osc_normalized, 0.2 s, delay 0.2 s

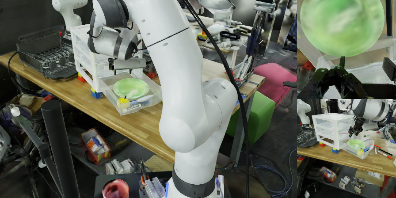R 676 198 174, 41 11 -90, -15 99 5, 65. Camera -531 169 793, 84 -7 -54, -8 -100 0

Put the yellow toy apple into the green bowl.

[-0.098, 0.009, -0.003, 0.005, 0.117, -0.199, -0.57]
